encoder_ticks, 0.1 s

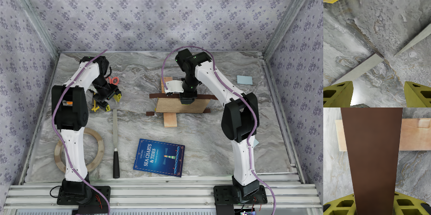R joints 25 123 113 -76 -7 -66, 377 -97 126, 0 13 -99, 100 5 0, 22. L joints -7 130 106 -75 14 -58, 393 227 54, -18 -22 -96, 81 -59 -1, 52. Camera -144 3 971, 49 0 -87, 0 -100 0
2337,3446,3333,1179,1967,1292,22,1972,3522,3249,1197,2211,1392,52

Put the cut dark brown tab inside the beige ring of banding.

2337,3454,3338,1171,1969,1287,0,1939,3442,3163,1293,2297,1179,52
